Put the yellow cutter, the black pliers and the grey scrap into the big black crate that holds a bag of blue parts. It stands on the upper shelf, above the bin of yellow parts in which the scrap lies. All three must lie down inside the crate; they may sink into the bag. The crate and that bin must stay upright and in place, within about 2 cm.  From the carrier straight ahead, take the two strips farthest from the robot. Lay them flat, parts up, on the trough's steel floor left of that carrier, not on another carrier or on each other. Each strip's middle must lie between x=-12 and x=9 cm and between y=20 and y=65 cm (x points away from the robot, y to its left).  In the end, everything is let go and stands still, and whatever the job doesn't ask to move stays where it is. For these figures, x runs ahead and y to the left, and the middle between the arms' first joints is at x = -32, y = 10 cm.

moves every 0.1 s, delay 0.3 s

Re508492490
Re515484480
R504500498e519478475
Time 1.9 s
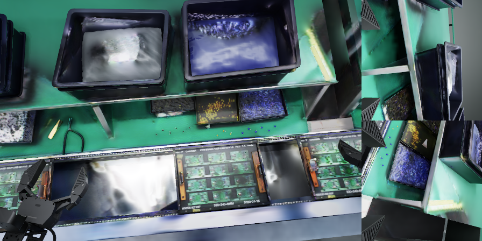C570 R621667304463557574590501544108e627678201 L424670287518527595598503481108e438687155

R505500498e518477474
R505500497e516475475
R505501497e515474475
R510499498e516470474
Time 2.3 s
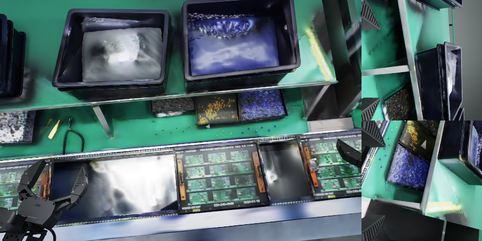C570 R620667305462556574590502544108e631672194 L424670287518527595598503481108e438687155

R512498499500502498500e516465473
R511497501500503498500e516462473
R506498501
R502497501
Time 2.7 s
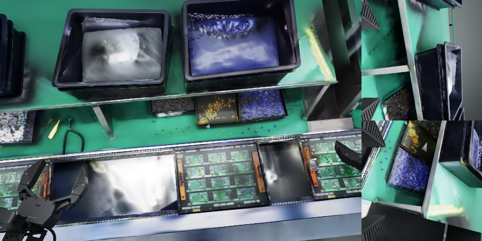C570 R620668304461557573589502546108e636664187 L424670287518527595598503481108e438687155

R500495503
R500496503
R500498501
hold
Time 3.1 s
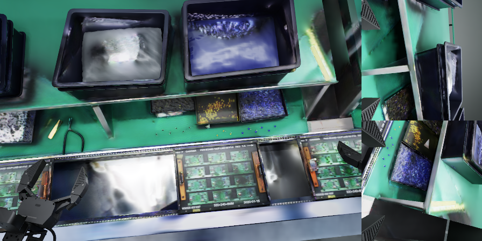C570 R621668304463557573590501544108e639659183 L424670287518527595598503481108e438687155

hold
hold
hold
R491503504502500500500
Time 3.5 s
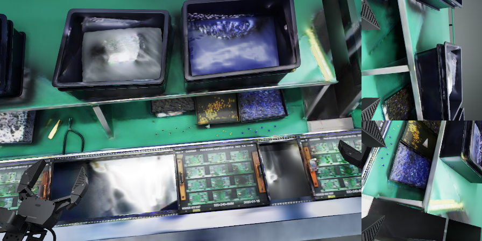C570 R621667304463557574590502544108e639657182 L424670287518527595598503481108e438687155

R482507508503501501500
R462516515505502502492
R450521521507504502492
R438525523508503503486
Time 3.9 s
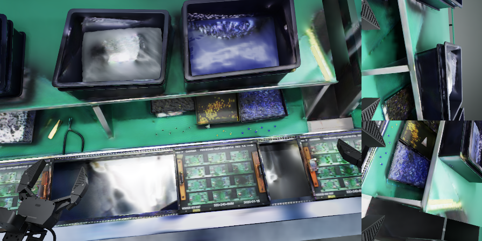C570 R619668306464555575591501542108e637660182 L424670287518527595598503481108e438687155

R435526525508503503489
R433528525508503503486
R431528524508503504490
R431528525508503504487
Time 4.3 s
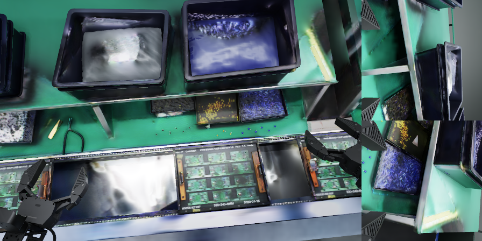C570 R599678315470546584594497534096e630671184 L424670287518527595598503481108e438687155

R431527526508503504491
R433526530507502503489
R434525534506502503492
R439521540506502503491
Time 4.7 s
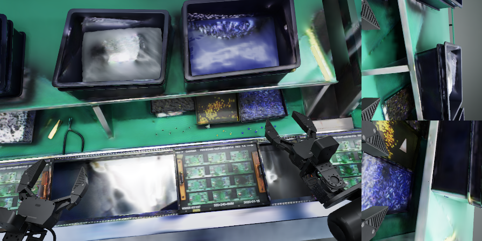C570 R576688326476533591596496526082e619682190 L424670287518527595598503481108e438687155

R441520544506502503494
R447516547505502502492
R448515548505501502494
R460512541504501502495
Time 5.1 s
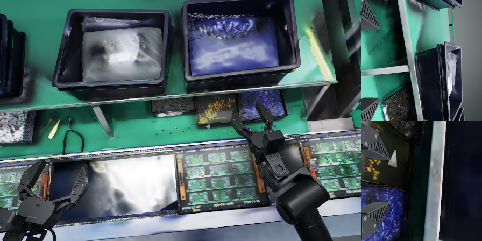C570 R553697340480525595598497521073e605691203 L424670287518527595598503481108e438687155

R471513532502501501500
R484511525e494496528
R490511520e502494525
R496506512
